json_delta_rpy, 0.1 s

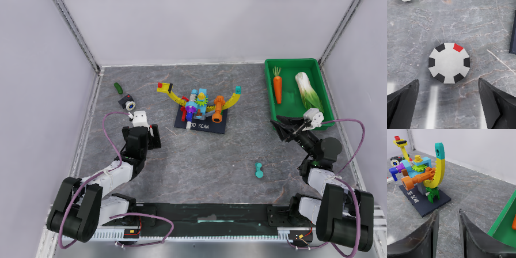R 295 -234 202, 75 64 15, 65 -76 0, 24. L 309 262 61, 87 8 -49, 10 -100 0, 80. Camera -149 24 948, 48 4 -88, 1 -100 -4

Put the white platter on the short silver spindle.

{"left": {"position": {"x": -0.5, "y": 0.5, "z": -0.6}}}
